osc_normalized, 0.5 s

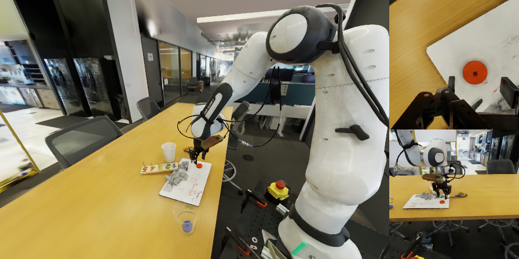R 514 -61 52, 0 0 -100, 11 99 0, 58. Camera 106 448 565, 60 -68 -43, -75 -66 0

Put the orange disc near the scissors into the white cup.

[-0.009, 0.005, -0.141, 0.000, 0.000, 0.000, -0.40]
